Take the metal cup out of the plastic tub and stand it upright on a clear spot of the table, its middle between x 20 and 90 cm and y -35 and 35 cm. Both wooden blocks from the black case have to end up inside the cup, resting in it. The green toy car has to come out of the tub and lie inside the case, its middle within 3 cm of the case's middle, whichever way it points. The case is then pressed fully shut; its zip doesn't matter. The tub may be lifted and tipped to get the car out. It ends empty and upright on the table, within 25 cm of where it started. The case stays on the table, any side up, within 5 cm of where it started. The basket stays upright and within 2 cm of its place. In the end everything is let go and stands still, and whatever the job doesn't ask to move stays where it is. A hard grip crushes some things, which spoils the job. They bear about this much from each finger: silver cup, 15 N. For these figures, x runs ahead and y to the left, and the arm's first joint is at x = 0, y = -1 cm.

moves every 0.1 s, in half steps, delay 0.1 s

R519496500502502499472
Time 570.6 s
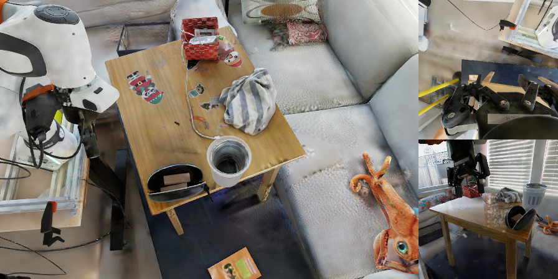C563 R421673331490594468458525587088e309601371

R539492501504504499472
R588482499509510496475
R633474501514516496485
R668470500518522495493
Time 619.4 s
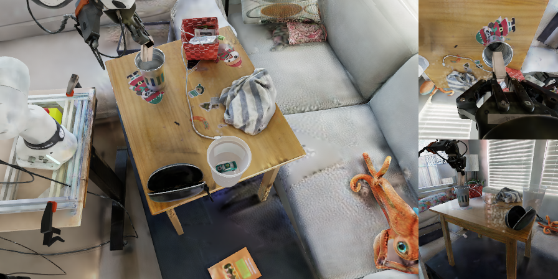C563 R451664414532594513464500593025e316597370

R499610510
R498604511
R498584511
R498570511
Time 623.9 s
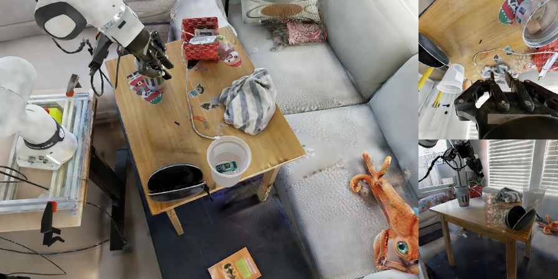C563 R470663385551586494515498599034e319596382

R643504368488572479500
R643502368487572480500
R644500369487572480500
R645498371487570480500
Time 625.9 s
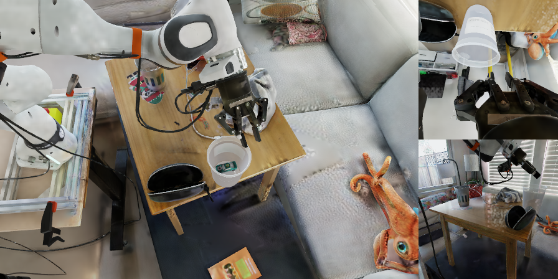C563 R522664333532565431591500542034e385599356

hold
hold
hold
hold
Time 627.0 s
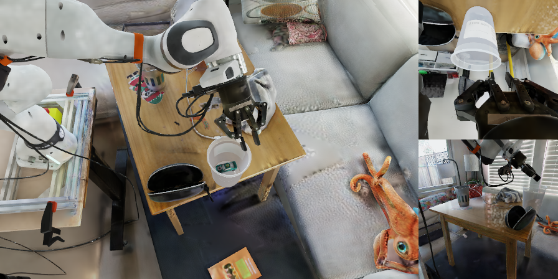C563 R522671333531564430591500541034e387600354

R499552503
R499538503
R501520502
R502510503
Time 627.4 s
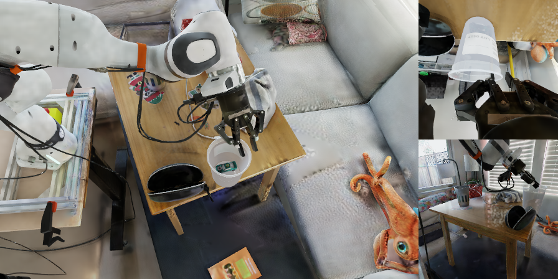C563 R522678333530564430592501540034e390602353

R502504503
R502502503
hold
hold
hold
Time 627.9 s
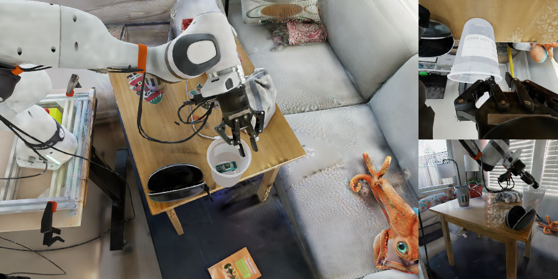C563 R523678333531565430591500541034e390602353

hold
R497500499500498500467
R494496499498500501467
R494496499498500501470
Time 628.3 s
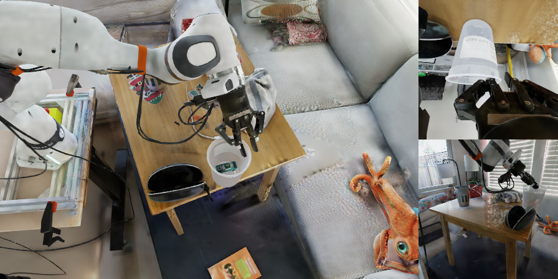C563 R523679333532565431591500542021e390602353

R496494498498500501479
R496496498498500501488
R496498498498500501493
R496498498500500500493
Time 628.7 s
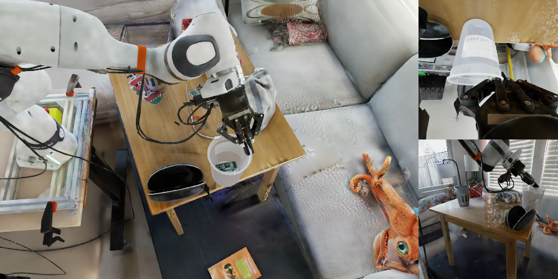C563 R523679333532565431591500542007e389602353

R499498498500500500493
hold
hold
hold
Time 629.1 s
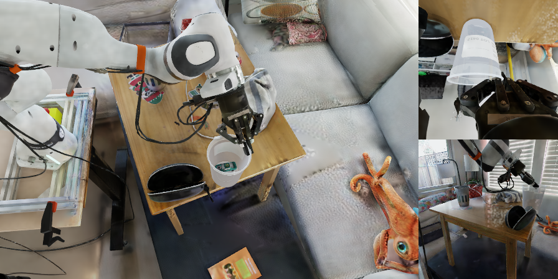C563 R522678333532564430591500542007e389601354

hold
R500480500
R500460500
R501412502
R501372504
R492348510508498504493
R482342517513496508493
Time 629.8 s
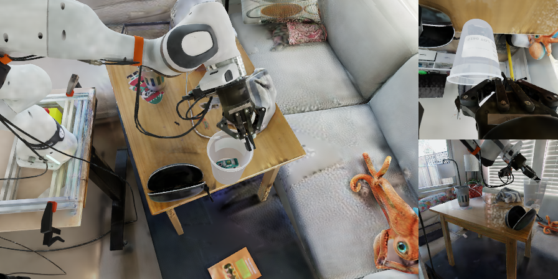C563 R523664332533564431591498542007e385598358

R450376530533488521493
R453424526530488521493
R435448533544484526493
R453474526533484521493
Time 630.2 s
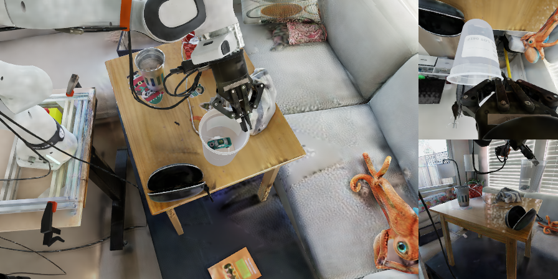C563 R516648336529576442589499545007e377594365

R432488542550478529493
R410496559564474539493
R387514576576468550493
R374522585581466557493
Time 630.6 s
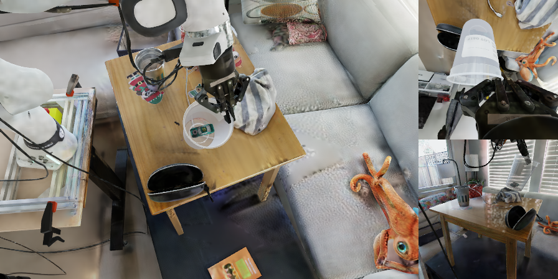C563 R503649343518594470585500553007e372592371

R380538591578466557493
R387556594574466554493
R392574595570466552493
R395588595567468551493
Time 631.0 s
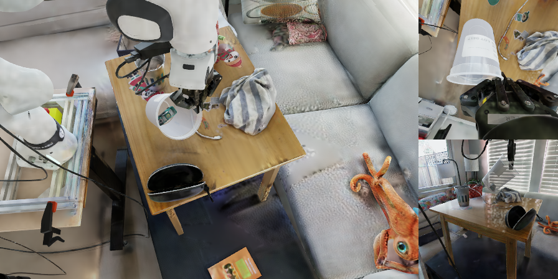C563 R487655353496600501578503563007e371592371

R406608586561472549493
R417624578554476546493
R436636566548480540493
R449644560543484536493
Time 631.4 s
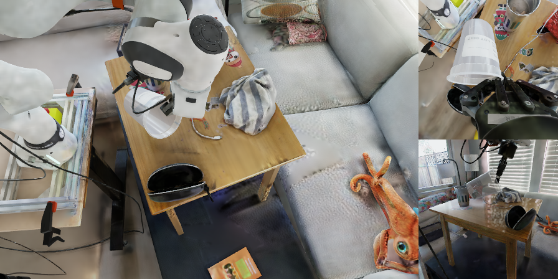C563 R472675364470592525569503572007e376594361

R466628546538488532493
R483612535535490527493
R498580523526492521493
R505554516520494516493
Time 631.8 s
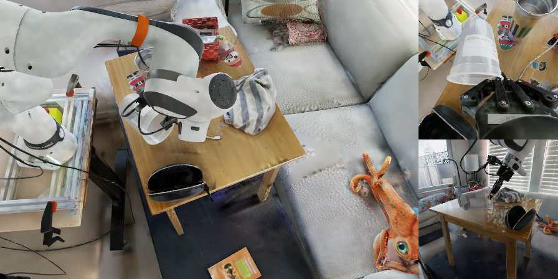C563 R466693369456582538566501575007e383599351

R514526507523496521493
R523504502529496529493
R512494507534496537493
R503494515536496544493
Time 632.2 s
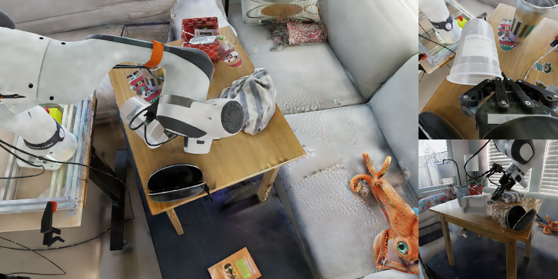C563 R466697369449573545566500575007e389605343

R478498536532498538493
R460498555528498532493
R405492603521498525493
R355488640514498517493
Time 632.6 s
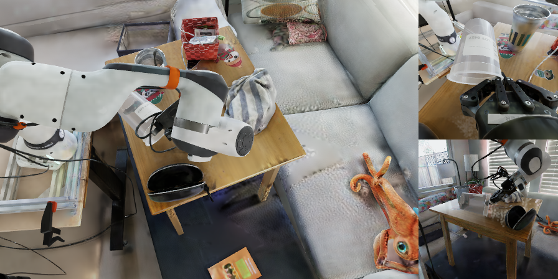C563 R462698373440559553566499575007e394611338

R366490619508496512493
R396494578499496506493
R438494533
R470490513
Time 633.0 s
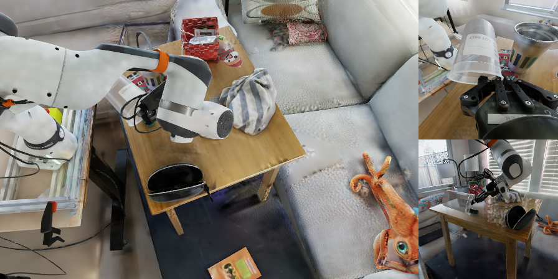C563 R446698389435554554564502577007e388604344

R486488507
R493490507507502500493
R495490511509500499493
R496490512509500499493
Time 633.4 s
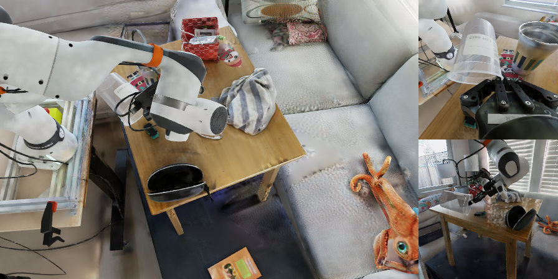C563 R445698388435554554565502576007e386602347

R496490512507498500493
R497492509
R498494504
R498494501
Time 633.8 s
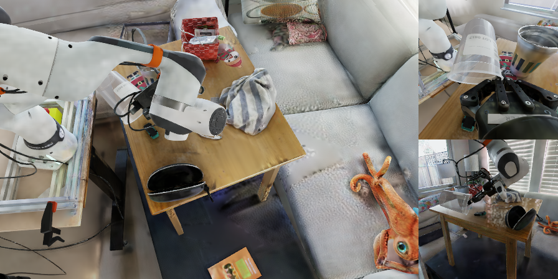C563 R444697390436553555565500576007e386602347

R499496498
R499496498
R499496498
R499496498
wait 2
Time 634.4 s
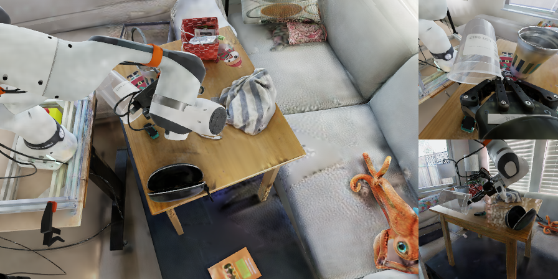C563 R444697390435553555565500576007e386602347

hold
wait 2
R502480499495500496493
R500460500492500491493
R508416497482502480493
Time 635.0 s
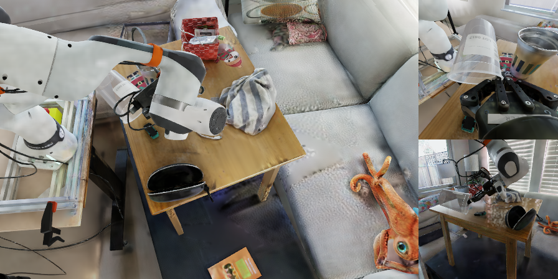C563 R444695390435553555565500576007e385601348

R513380491472500468493
R531362477460500457493
R543358467450500449493
R567374453444502444493
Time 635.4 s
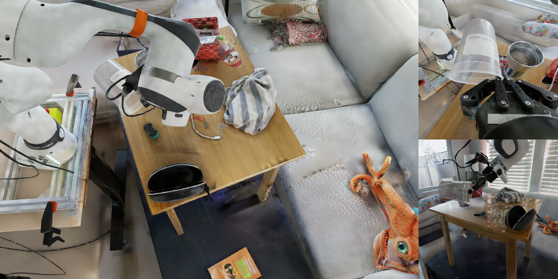C563 R450677388446569548565498576007e376594363

R590390441444502441494
R612406426443504439493
R628420411443504439493
R638430404443504439493
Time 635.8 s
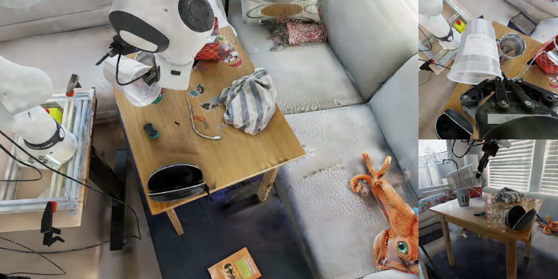C563 R464660381472592526566499575007e367591379

R645432404443504439494
R653442409442506437494
R658450416438506435493
R659460422438506435494
